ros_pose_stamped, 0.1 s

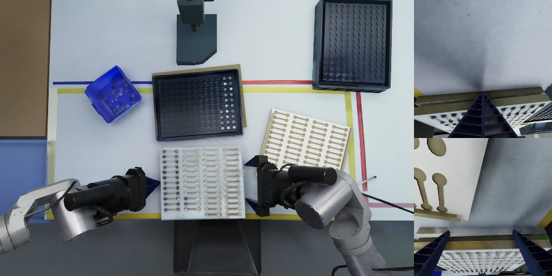R 194 -104 22, -1 37 -93, -100 -2 1, 103. L 190 183 19, 7 -40 -91, 100 2 7, 0. Camera 300 5 765, 4 3 -100, 0 -100 -3
right_pose: {position: {x: 0.1941, y: -0.1045, z: 0.0223}, orientation: {x: -0.702, y: 0.687, z: 0.137, w: 0.129}}
right_gripper: {position: 0.1034}
left_pose: {position: {x: 0.1897, y: 0.1828, z: 0.0187}, orientation: {x: 0.691, y: 0.692, z: -0.119, w: 0.171}}
left_gripper: {position: 0.0000}

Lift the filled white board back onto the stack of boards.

right_pose: {position: {x: 0.1979, y: -0.0978, z: 0.0330}, orientation: {x: -0.708, y: 0.680, z: 0.138, w: 0.131}}
left_pose: {position: {x: 0.1875, y: 0.1767, z: 0.0249}, orientation: {x: 0.684, y: 0.698, z: -0.123, w: 0.173}}
